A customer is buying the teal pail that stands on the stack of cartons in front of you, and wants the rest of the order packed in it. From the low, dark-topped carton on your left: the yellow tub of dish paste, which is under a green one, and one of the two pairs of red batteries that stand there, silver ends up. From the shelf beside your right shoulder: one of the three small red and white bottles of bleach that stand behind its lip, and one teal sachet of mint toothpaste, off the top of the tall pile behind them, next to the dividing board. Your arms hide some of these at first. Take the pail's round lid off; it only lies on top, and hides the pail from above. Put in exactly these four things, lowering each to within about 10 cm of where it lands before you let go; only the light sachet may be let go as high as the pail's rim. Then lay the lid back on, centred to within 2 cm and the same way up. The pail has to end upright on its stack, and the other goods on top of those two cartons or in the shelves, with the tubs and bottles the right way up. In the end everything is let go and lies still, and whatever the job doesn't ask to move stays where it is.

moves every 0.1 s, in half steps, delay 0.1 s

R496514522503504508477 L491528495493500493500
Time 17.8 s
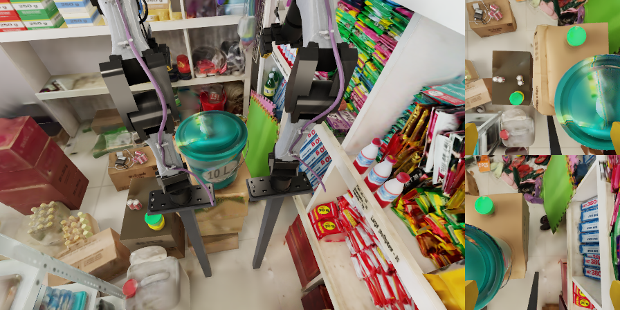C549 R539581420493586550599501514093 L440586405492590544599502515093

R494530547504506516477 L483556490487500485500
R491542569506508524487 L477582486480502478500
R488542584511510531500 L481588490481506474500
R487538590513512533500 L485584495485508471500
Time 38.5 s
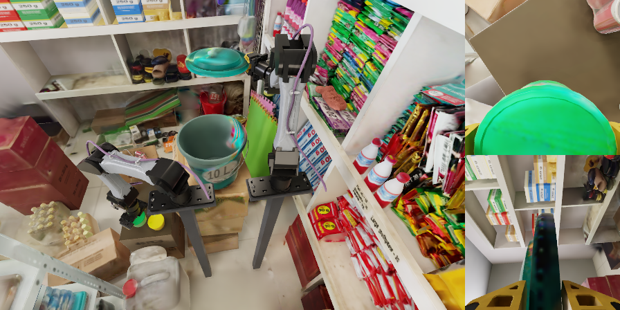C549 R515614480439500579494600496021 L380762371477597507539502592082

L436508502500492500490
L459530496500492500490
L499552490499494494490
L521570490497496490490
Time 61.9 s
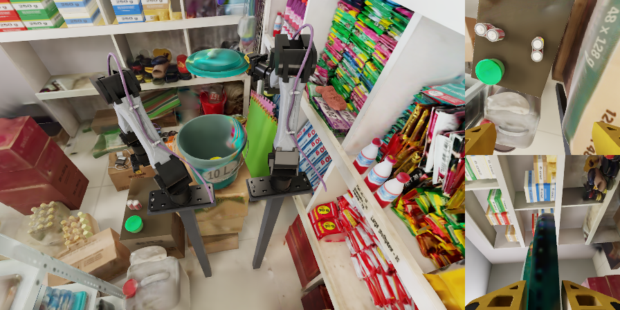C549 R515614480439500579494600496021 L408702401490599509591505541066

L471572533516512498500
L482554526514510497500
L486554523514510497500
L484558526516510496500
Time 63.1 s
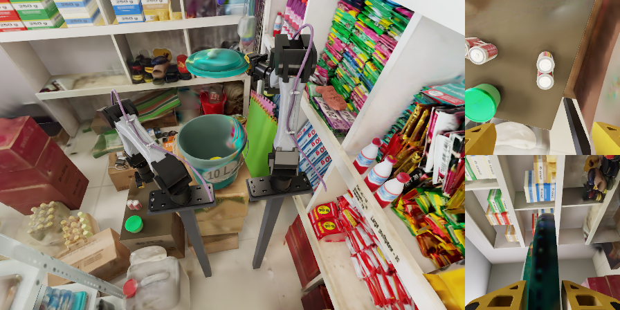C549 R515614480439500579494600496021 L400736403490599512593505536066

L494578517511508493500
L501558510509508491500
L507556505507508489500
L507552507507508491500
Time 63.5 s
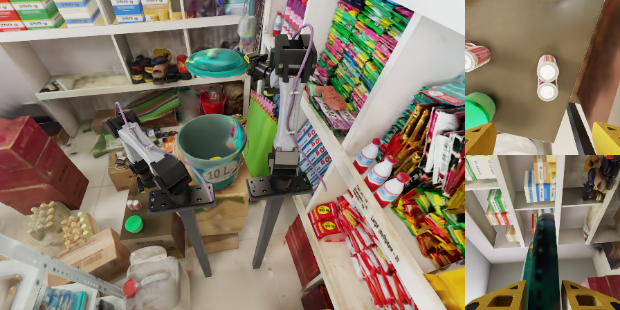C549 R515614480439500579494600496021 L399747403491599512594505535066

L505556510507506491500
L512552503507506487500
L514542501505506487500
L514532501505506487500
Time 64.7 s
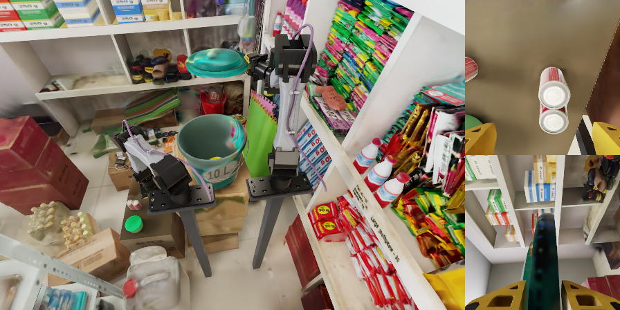C549 R515614480439500579494600496021 L397763404490599513594505534066

L522506496505506485500
L520504498505506487500
L520504500505506487500
L520504500505506487500
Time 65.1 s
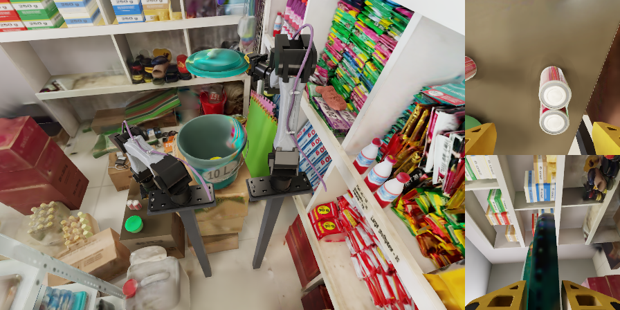C549 R515614480439500579494600496021 L397763404491599513594504534066

L518504500503504488500
L514502499501502492500
L510500499
L504500500
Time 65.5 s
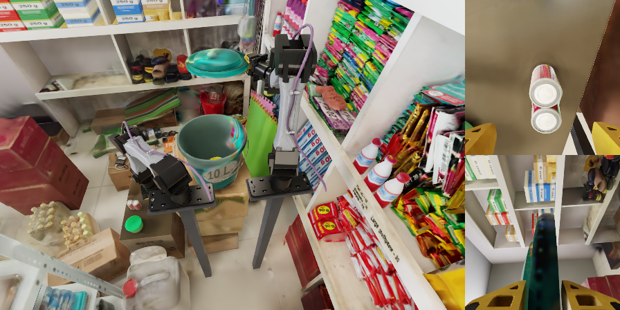C549 R515614480439500579494600496021 L399764404495599514595500532066

L502500500
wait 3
L501516494
L503534490
L503548488500496502500
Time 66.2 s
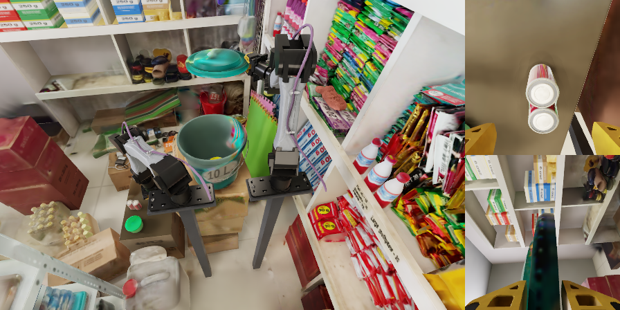C549 R515614480439500579494600496021 L400766403496599515595499532066

L503554488
L495548494503496506500
L488540503505496508500
L485524508505496508500
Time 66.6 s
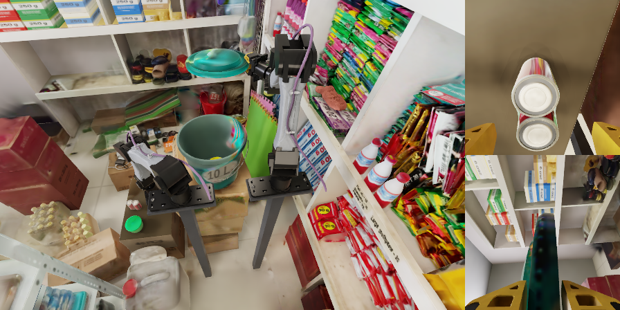C549 R515614480439500579494600496021 L402774401497599514595498532066

L483520510505496508500
L481518512505496508500
L481518512505496508500
L485514508505496506500
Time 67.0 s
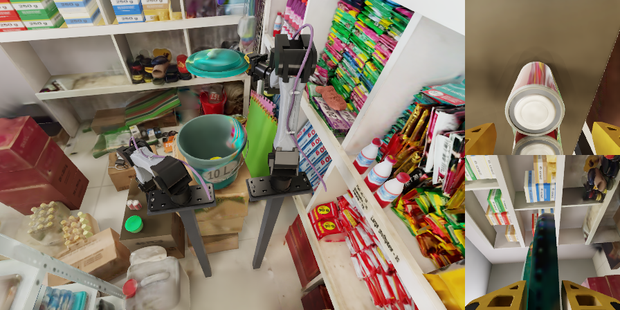C549 R515614480439500579494600496021 L402778401496599515595499532066

L488514505503496506500
L488514505503496506500
L486516505503496506500
L488516505503496506500
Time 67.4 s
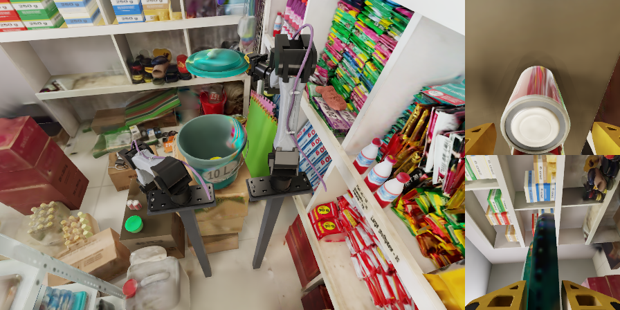C549 R515614480439500579494600496021 L402781401495599516595500532066

L488510505503496506500
L490504503
L488498505
L487498507
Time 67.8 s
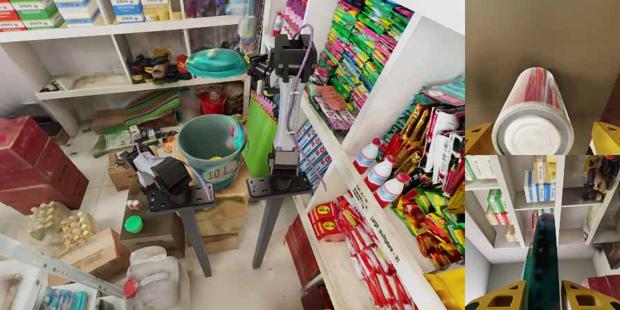C549 R515614480439500579494600496021 L402783401494598517595500532066

L487498507502496504460
L487498507502496504460
L486498505502498504460
L490498505502498504468
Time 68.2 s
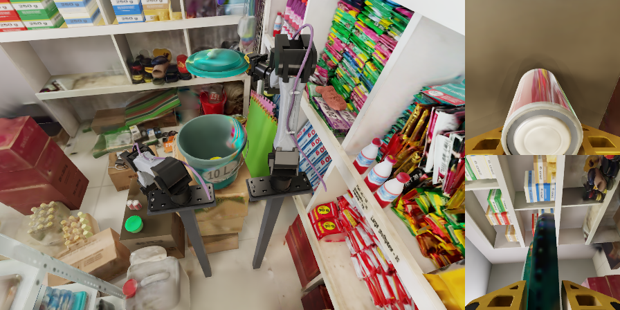C549 R515614480439500579494600496021 L401783401494598517595500533033

L490498505500498504468
L492498503500498502468
L494498503
L494498503
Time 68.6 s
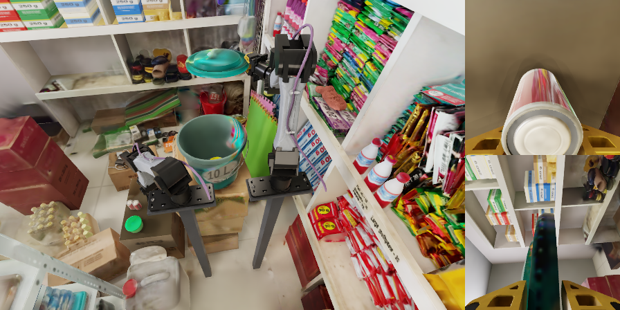C549 R515614480439500579494600496021 L401783401494598517594500533033

L496498502
L496498500
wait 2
L494474501
L490448501
L484402502
L463362516
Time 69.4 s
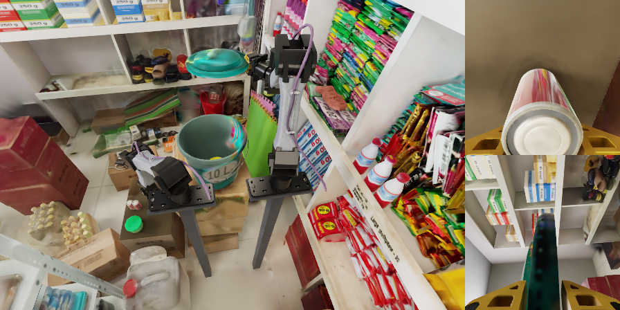C549 R515614480439500579494600496021 L404781398496599514594499534033

L445334537509502511490
L433370555516502517490
L443372552514504517490
L471370533509504511490
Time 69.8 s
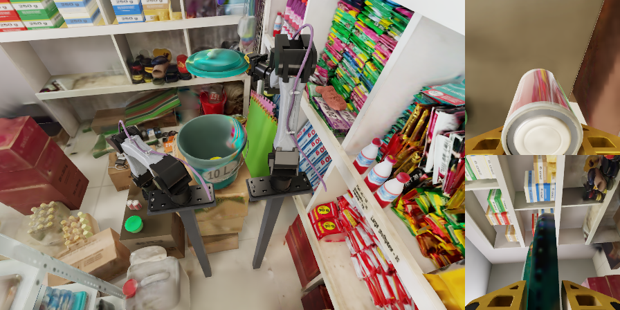C549 R515614480439500579494600496021 L401761399496599514593499536033

L499350514505504506490
L508340515505504506490
L502338526507504507490
L503336530507504507490
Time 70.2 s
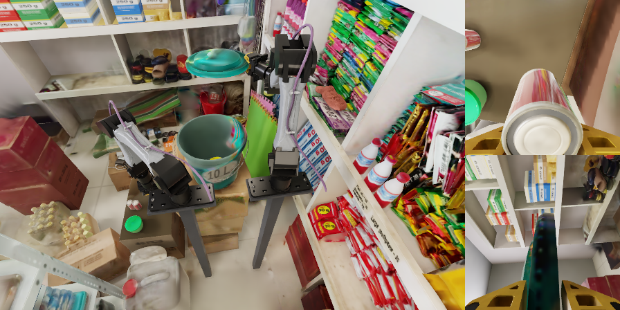C549 R515614480439500579494600496021 L403741397496599514594499535033

L511336529505504506490
L520340520
L531344507
L538346500
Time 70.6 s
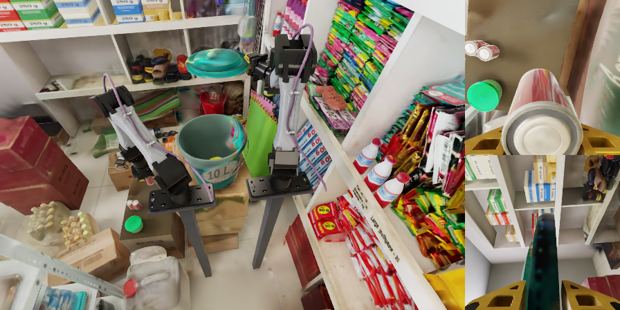C549 R515614480439500579494600496021 L403717402492598518594502534033

L540348496
L542348494
L543348492
L549350485494502497490
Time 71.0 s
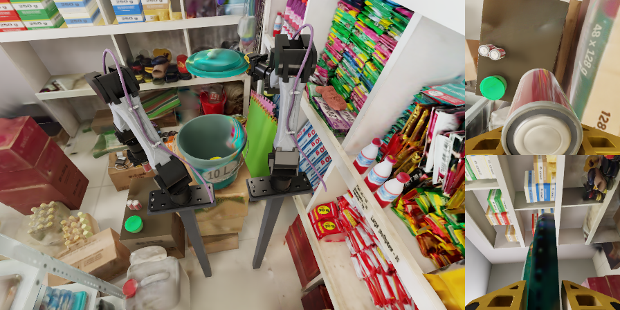C549 R515614480439500579494600496021 L406693404490598520594502534033

L552354481493502495490
L556356477491502493490
L558358474489502493490
L564358480489502493490
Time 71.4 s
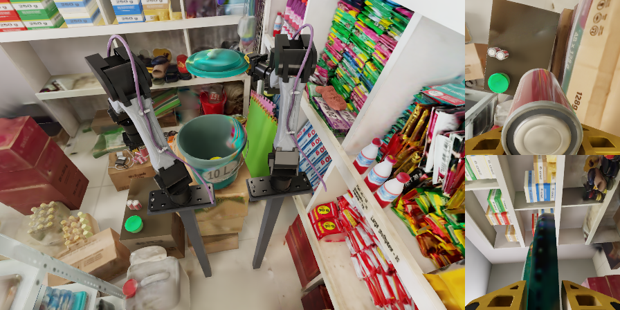C549 R515614480439500579494600496021 L411670404490597521594502533033

L567354488493500495490
L583360488
L597368485
L605400480494498497490
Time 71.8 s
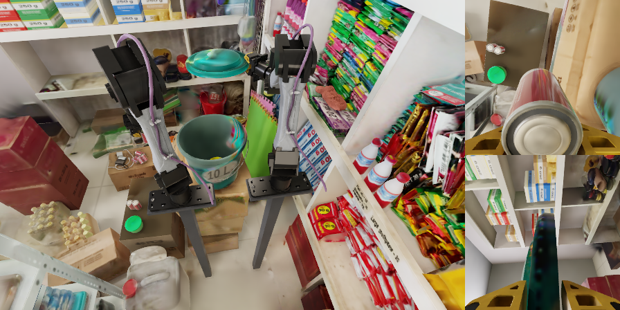C549 R515614480439500579494600496021 L420649405492598520595502532033

L600424478494498497490
L590440479494496499490
L561454484496494500490
L559458488500494502490
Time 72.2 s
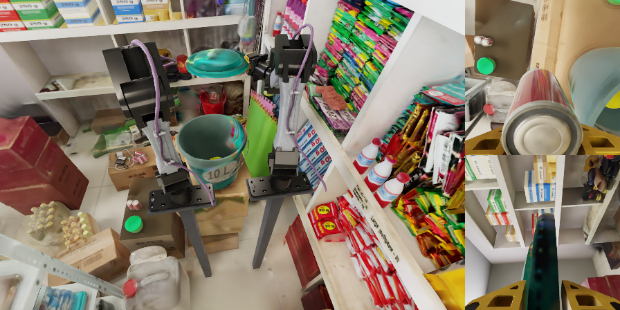C549 R515614480439500579494600496021 L436639404495598517596500529033

L566462494502494504490
L582460494505496506490
L566466494504496504490
L561474490504492504490
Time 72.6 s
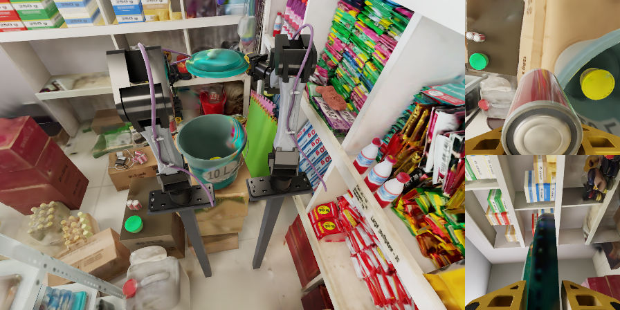C549 R515614480439500579494600496021 L448636404494599516596501528033

L563480490502490504490
L577482491502492504490
L561482490504494502490
L557484490504492504490
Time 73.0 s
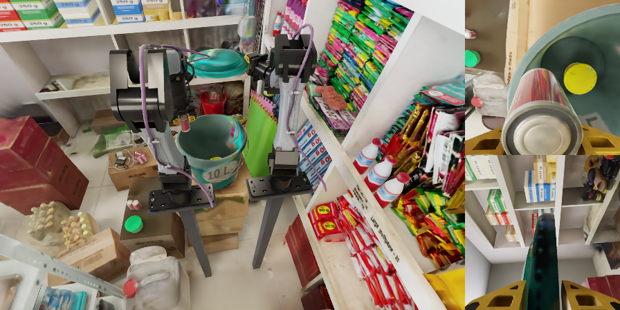C549 R515614480439500579494600496021 L460635404494599516596501528033

L562488492504492504490
L576490493505494506490
L560490494504494504490
L550508497504492504490
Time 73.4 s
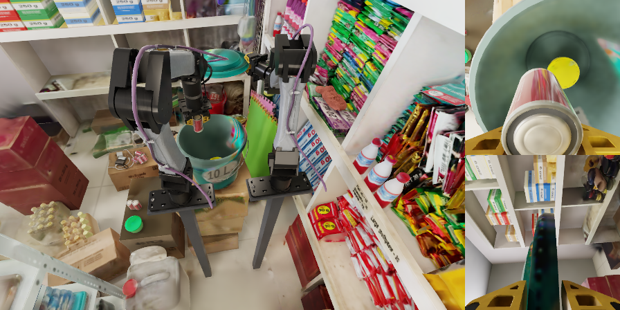C549 R515614480439500579494600496021 L472635403494599516596501527033

L548526501502490504490
L557542503505492506490
L545536504504496504490
L527550505506494503490
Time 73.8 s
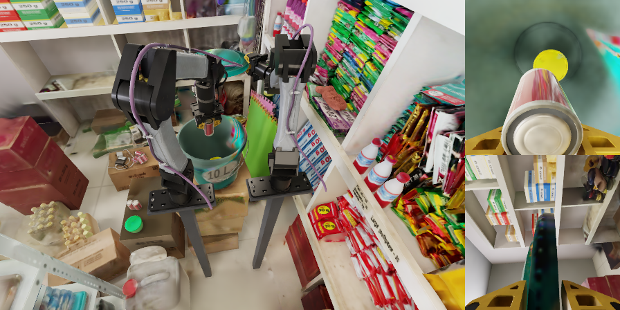C549 R515614480439500579494600496021 L481639401493599514596503529033

L513562509508494503490
L513582507508496503490
L513564507508498503490
L511562513510500501490
